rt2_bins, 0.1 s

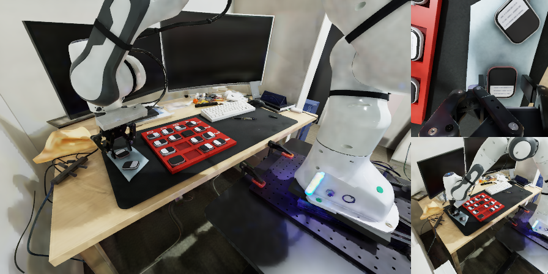R 543 365 20, 0 0 -100, -13 99 0, 56. Camera -3 475 368, 61 -60 -52, -70 -72 1

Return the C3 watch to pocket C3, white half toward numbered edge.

0 127 128 132 128 128 129 93
